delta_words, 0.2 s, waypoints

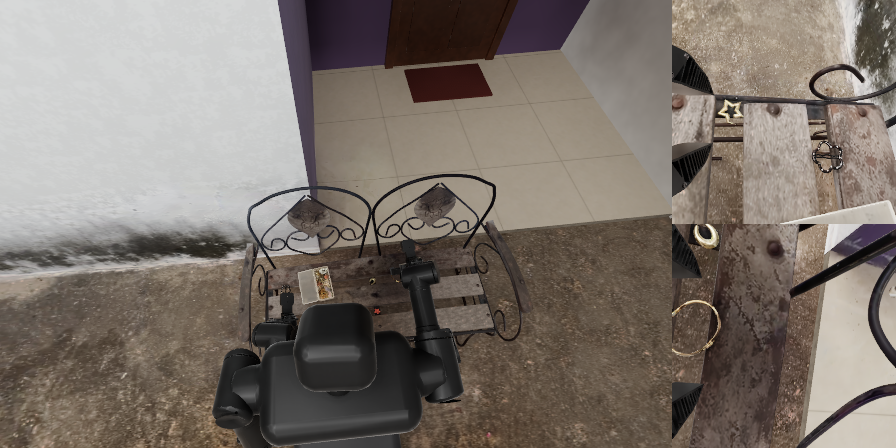R 270 1389 477, -12 92 36, 97 3 25, 80. L -266 1367 240, -36 89 27, 93 34 10, 41. Camera 1477, -2 89 45, 100 2 0

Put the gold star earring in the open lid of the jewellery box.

R left 3 down 50 near 10 tipnear 11 cw 1 tipright 4 open 1 L left 21 down 52 away 16 tipnear 10 ccw 4 tipleft 4 close 1
